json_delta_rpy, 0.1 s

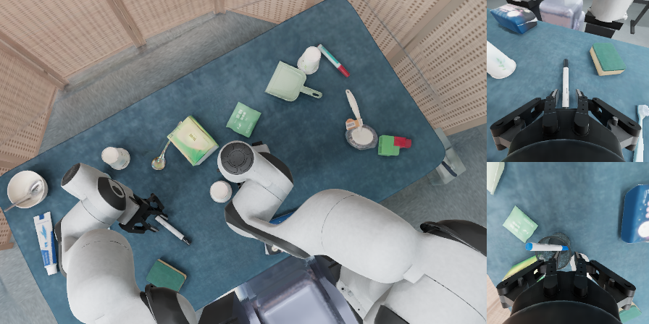R 466 -50 115, 3 0 -100, -98 20 -3, 32. L 443 247 35, -58 -25 -77, -41 91 1, 38. Camera 368 -15 1141, 11 -6 -99, -46 -89 0

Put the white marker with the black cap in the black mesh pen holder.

{"right": {"position": {"x": -4.4, "y": -6.8, "z": 9.6}, "rotation": {"roll": -0.1, "pitch": 0.2, "yaw": 0.8}, "grip": 0.43}, "left": {"position": {"x": 0.3, "y": -0.1, "z": -2.7}}}
